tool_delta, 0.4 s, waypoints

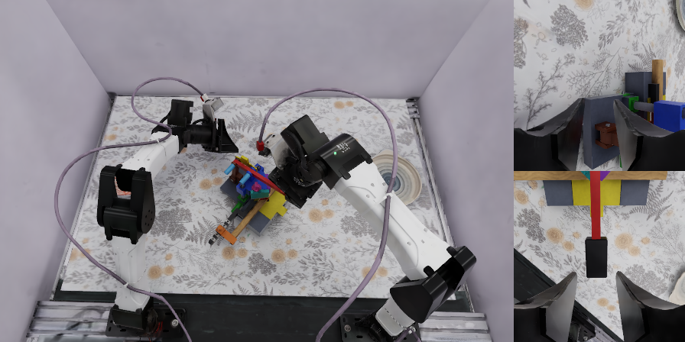R 94 686 293, -28 93 22, 63 0 78, 41. L -82 822 506, 81 51 29, 58 -65 -49, 32. Camera 909, 0 89 46, 100 0 0

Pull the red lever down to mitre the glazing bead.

R499500541501500499508 L500500500500500500501
